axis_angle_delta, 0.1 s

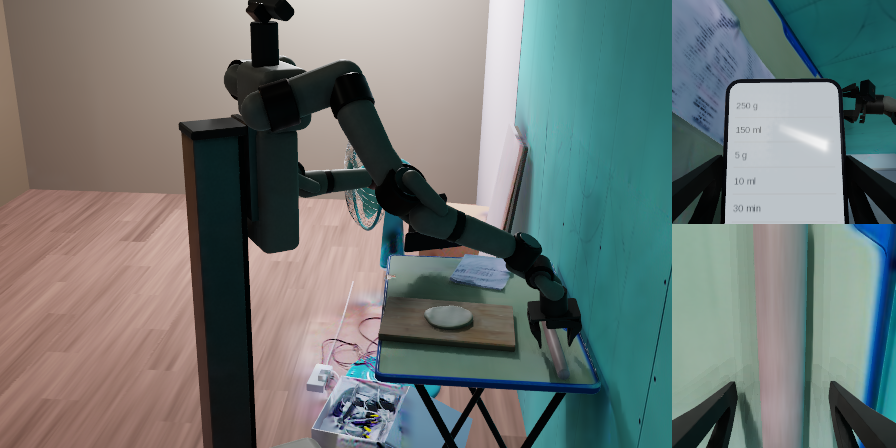R 507 -459 22, 21 8 -97, 84 -52 14, 58. L 524 23 98, 34 -87 -36, -21 -44 87, 76. Base. Camera -559 -1593 835, 40 85 -34, 90 -43 0

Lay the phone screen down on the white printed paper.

right position: 0.8 0.0 2.3; rotation: -0.01 -0.97 -0.25 1.5; gripper: 9.0
left position: 0.3 -0.6 0.7; rotation: -0.87 0.41 0.28 6.1; gripper: 6.5
base: 0.0 0.0 0.0
